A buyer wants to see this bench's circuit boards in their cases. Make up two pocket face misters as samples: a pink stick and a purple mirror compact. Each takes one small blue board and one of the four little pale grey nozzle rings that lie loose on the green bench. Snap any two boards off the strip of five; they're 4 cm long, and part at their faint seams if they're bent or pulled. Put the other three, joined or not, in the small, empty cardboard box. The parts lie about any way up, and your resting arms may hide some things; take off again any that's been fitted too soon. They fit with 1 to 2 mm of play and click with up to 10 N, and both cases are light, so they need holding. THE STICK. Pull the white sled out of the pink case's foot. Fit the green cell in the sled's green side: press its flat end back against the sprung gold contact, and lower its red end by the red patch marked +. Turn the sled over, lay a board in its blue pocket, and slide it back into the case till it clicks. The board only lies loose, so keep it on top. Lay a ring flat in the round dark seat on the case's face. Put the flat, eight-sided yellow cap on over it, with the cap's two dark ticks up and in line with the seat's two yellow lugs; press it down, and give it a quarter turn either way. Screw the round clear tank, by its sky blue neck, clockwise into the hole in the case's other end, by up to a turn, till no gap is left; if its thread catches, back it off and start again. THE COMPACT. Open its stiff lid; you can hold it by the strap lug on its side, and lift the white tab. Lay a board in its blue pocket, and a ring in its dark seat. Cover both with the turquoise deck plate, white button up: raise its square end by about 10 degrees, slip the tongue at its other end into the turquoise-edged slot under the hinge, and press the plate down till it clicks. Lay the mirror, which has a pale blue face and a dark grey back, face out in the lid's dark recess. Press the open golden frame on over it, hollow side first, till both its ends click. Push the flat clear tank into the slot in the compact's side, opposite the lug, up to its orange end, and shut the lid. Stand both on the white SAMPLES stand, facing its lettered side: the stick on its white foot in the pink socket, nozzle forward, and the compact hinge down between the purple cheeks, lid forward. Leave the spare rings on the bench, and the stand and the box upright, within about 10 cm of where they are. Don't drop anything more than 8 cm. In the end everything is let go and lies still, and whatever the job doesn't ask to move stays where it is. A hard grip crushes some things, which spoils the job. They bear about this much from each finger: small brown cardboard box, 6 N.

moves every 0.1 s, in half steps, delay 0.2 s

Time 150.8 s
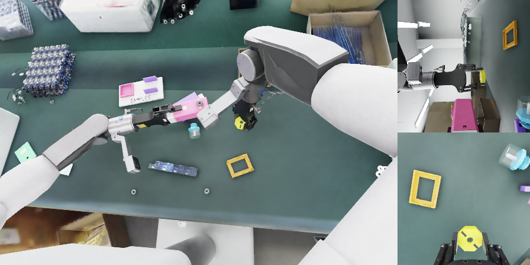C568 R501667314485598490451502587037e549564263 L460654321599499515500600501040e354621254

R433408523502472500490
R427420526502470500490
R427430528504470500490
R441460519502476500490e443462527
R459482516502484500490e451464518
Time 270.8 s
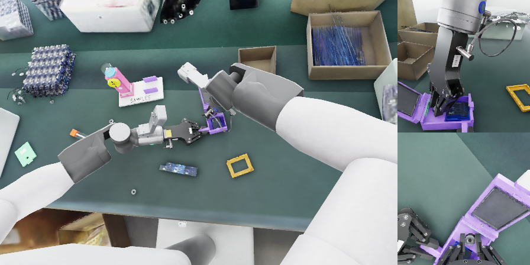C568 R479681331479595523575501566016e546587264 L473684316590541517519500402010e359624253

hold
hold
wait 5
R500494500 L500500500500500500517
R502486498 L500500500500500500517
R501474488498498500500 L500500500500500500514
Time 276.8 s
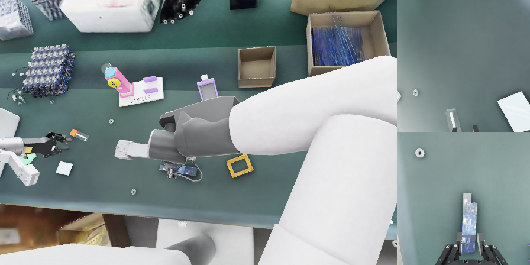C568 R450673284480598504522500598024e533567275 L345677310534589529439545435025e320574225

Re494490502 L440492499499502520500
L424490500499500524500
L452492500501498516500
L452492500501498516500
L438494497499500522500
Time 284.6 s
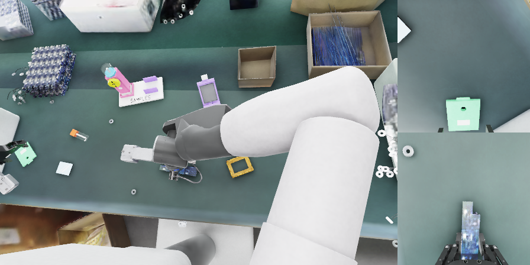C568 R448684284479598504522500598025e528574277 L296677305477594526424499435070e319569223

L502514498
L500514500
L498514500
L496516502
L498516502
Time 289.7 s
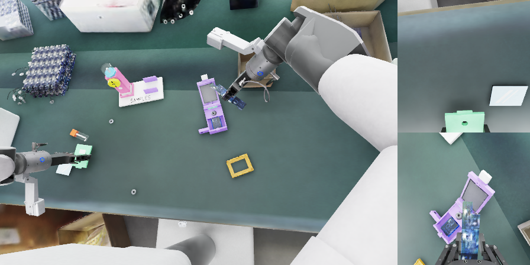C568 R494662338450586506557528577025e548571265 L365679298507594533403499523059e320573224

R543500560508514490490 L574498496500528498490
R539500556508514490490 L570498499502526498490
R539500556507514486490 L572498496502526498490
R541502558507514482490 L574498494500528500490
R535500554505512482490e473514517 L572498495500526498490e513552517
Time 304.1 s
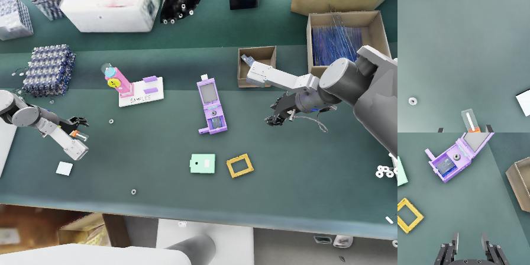C568 R522661316463591520549500587036e570571232 L359674318487598512435501424070e326578247

L481498511500488500500
L485498511502490500500
L484498509500486500500
L482498509500486500500
L486498509502490500500
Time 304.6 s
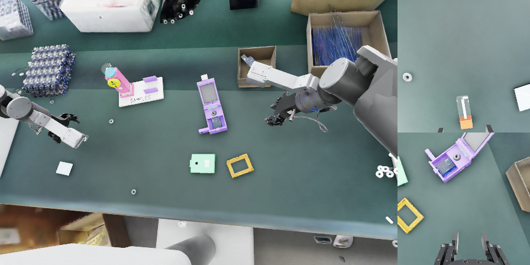C568 R522661316463591520549500587036e570571232 L351673321485598508450500413070e326578247

L488498509502492500500
L490498506500494500500
L490498506500494500500e502488508
L492498508500492500500e502486510
L488498509500492502500
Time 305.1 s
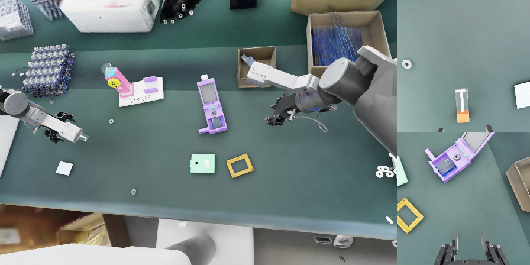C568 R522661316463591520549500587036e570571232 L348673322484599507456500410070e326578248

L494498506
hold
hold
hold
L502504502502500500472
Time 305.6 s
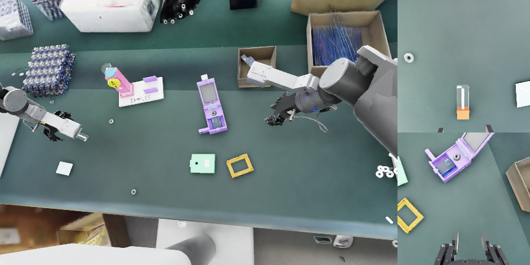C568 R522661316463591520549500587036e570571232 L347673322484598506460499408070e327576249

L504510500502500500472
L506514496500500500482
L508516496
L508516496
L506516496
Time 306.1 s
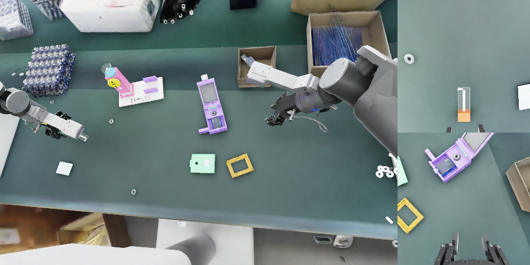C568 R522661316463591520549500587036e570571232 L347675322484598507460500408043e327577249

L506514496
L506514496
L504516496e502492508
L504516496e504490510
L502512500
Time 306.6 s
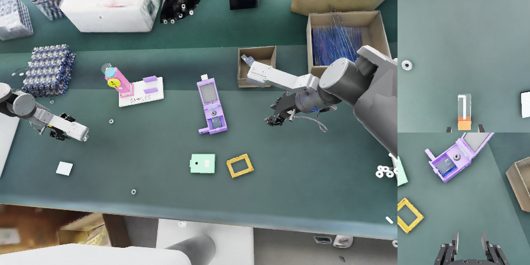C568 R522661316463591520549500587036e570571232 L349678322484598507460500408043e328577250

L504512502
L502514500
L500518498
L498518498
L500518498
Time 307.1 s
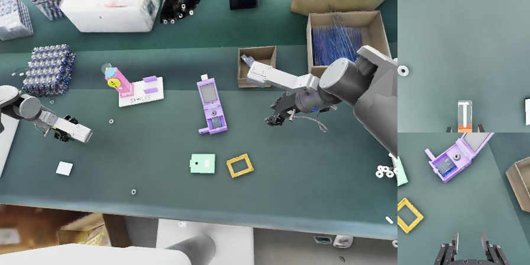C568 R522661316463591520549500587036e570571232 L350681322484598507460500408043e329577252

L500512498
L500510498
L498512500
L500510498
L500504498
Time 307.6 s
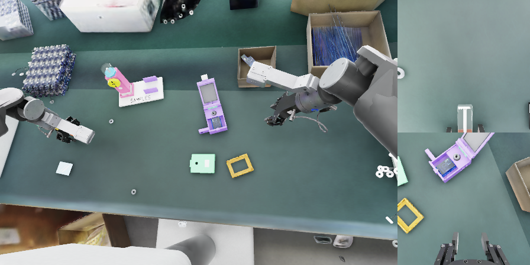C568 R522661316463591520549500587036e570571232 L349684322484598507460500408043e329578253

hold
hold
L502502498500502498468
L502502498500502498468
L498502498500500500479
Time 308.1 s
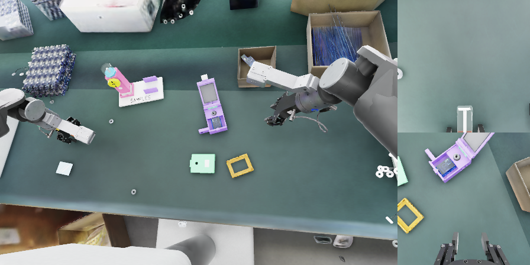C568 R522661316463591520549500587036e570571232 L349685322484598507460500408038e329578253

L498502500500500500489
L500500500500500500488
L500500498500500500488
L500502498
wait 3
L500494500
L500486500
L508474498500506500490
L516466501502512500490
L530472499502522500490
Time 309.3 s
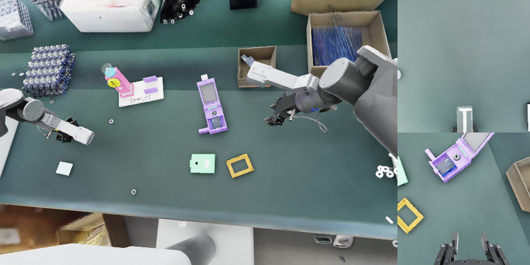C568 R522661316463591520549500587036e570571232 L349684320484598506459499409024e329578253

L538478494502530498490
L545488488502536498490
L547494488502538500490
L551498485500540500490
L551498485500540498490
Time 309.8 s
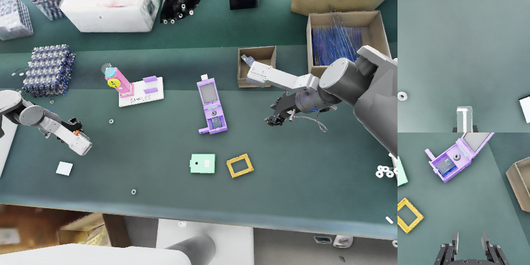C568 R522661316463591520549500587036e570571232 L357679318486598511439500421024e328576250

L551498485500538498490
L549496486500538500490
L551496485500540500490
L553498485500540498490
L551498485500540498490
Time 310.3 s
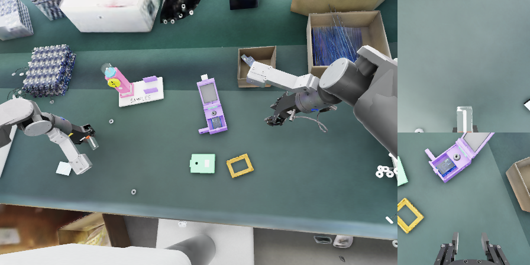C568 R522661316463591520549500587036e570571232 L369679314490598514415499447024e328575251

L551498485500540500490
L551496485502538500490
L553496485500538498490
L551498483500540498490
L551498485502540500490
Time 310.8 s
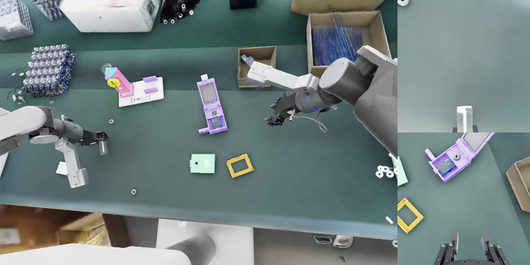C568 R522661316463591520549500587036e570571232 L381680310496599517402500480024e329575254

L551498483500540500490
L551496483500540500490
L549496486500538500490
L551498483500540498490
L551498485500540498490
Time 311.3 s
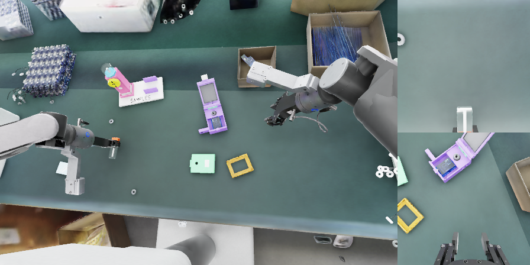C568 R522661316463591520549500587036e570571232 L395680305503599517402500519024e333576259

L549498484500538500490
L551496485500540500490
L551496483500540500490
L549498486500540500490
L549498484500540500490
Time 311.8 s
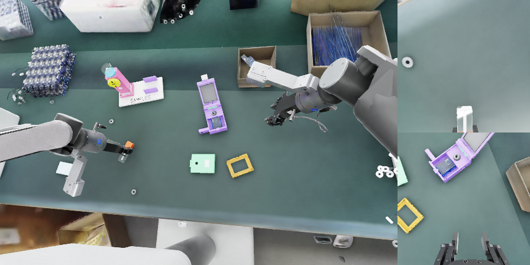C568 R522661316463591520549500587036e570571232 L406680302508599514413500549024e337576264

L549498486500538500490
L549498486500538500490
L549498486502538500490e527504525
L547498486502538500490
L549498484500540498490
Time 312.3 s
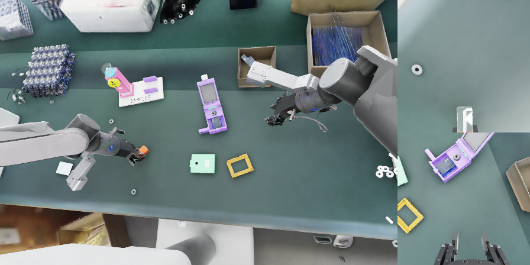C568 R522661316463591520549500587036e570571232 L418680297513599511435500576024e343576271

L549498484500540498490
L547498486500538500490
L547498486500538502490e554472537
L547496488500538502490e560464539
L546496490502540500490
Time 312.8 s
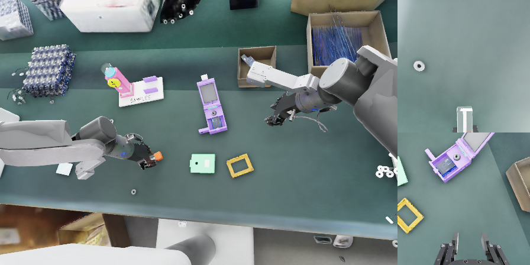C568 R522661316463591520549500587036e570571232 L432680292517599504469502595024e353575278

L544498492502536500490
L536500490502530500490
L528500495502522500490
L520506497500516500490e537482514
L516508499502514500490e533486512
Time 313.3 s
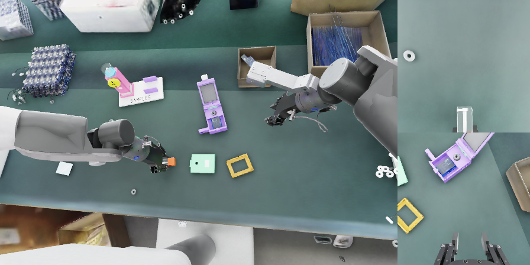C568 R522661316463591520549500587036e570571232 L441680289517598500496501600024e365571284

L510508502502512502490
L508506500500508500490
L506508504
L502512502
L502514500
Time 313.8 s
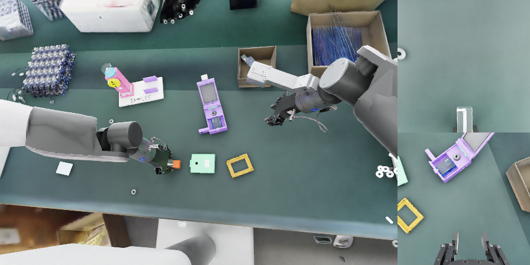C568 R522661316463591520549500587036e570571232 L444682288517598498506501600024e371569287

L502510500
L502506502
hold
hold
hold
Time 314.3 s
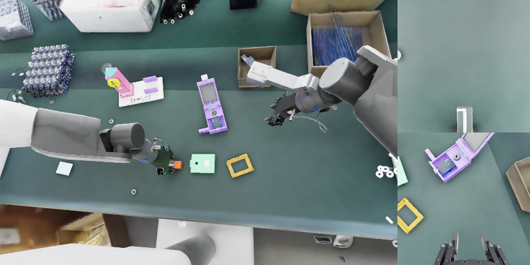C568 R522661316463591520549500587036e570571232 L444685288517598498506501600024e372571287

hold
L500498502502502500535
L500498502500502500535
L500498500500500500527
L500500502500500502509
hold
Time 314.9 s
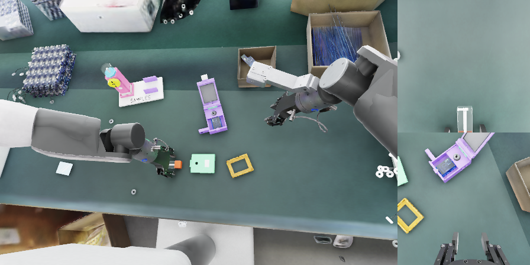C568 R522661316463591520549500587036e570571232 L445685288517598498507501600053e372570287

hold
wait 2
L500498500
L500496500
L498484500
L494472498500498498500
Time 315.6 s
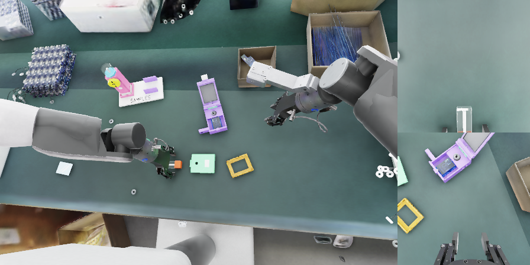C568 R522661316463591520549500587036e570571232 L444685288517599498507501600058e372570287

L484466501500490498500
L474466501498484500500
L464478502496474500500
L456488502496466500500
L450496498494464500500
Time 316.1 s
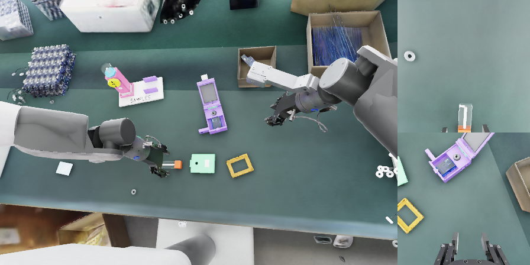C568 R522661316463591520549500587036e570571232 L440678288517599498498502600058e366567285

L450498496492462500500
L448500499492460500500e455496474
L448500499492462500500e457492472
L444500503494462502500
L446500501494460502500
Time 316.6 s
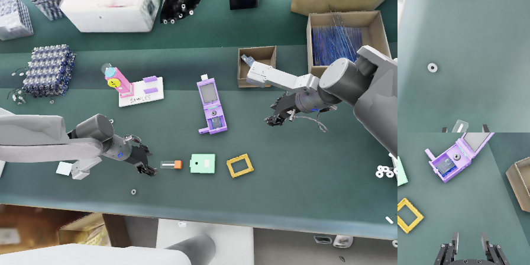C568 R522661316463591520549500587036e570571232 L426677289517599498461508592058e351568277

L448500499494462500500
L448500499494462500500
L446500501494460502500
L448500501494460502500
L448500501494462500500
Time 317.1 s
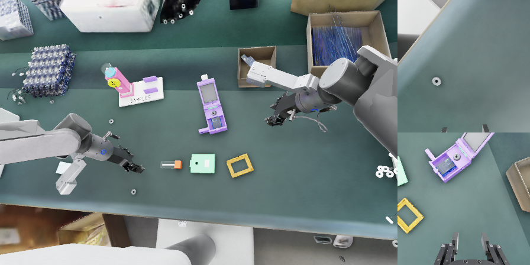C568 R522661316463591520549500587036e570571232 L414677289516599499434512574058e341568269

L446500499494462500500
L446500499492460500500
L448500501492460500500
L446500505494460502500
L444500503494460502500e470512449
